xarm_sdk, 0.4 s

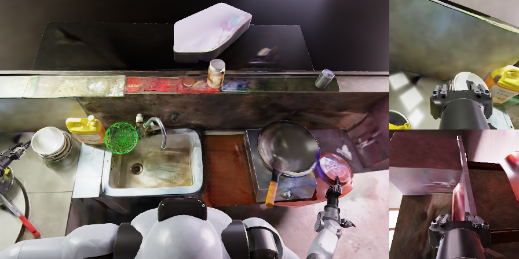R 296 -817 6, 87 -46 -18, -16 8 -98, 32. L 459 704 181, 84 -13 -53, 5 -95 32, 47. Camera -5 2 1240, 44 -6 -90, -4 -100 5
right.set_servo_cartesian([296.3, -817.3, 6.3, -100.2, -0.4, -118.1])
right.set_gripper_position(302)
left.set_servo_cartesian([458.6, 704.2, 181.5, 149.0, -51.6, 28.5])
left.set_gripper_position(448)

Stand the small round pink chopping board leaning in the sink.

right.set_servo_cartesian([302.5, -820.6, 38.1, -98.0, -0.3, -118.1])
right.set_gripper_position(0)
left.set_servo_cartesian([399.0, 689.0, 201.3, 149.1, -51.1, 28.2])
left.set_gripper_position(850)
